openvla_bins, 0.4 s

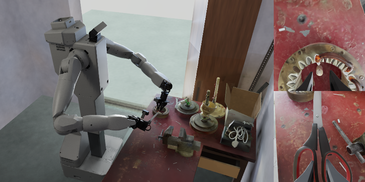R 64 253 1762, 45 24 86, 79 34 -51, 18. L 195 154 2066, -28 91 30, -71 -41 57, 25. Base. Camera 1365, 0 -83 -56

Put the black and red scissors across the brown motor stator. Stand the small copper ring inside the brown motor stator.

140 124 150 124 110 120 13 129 93 112 124 124 126 72 128 128 128
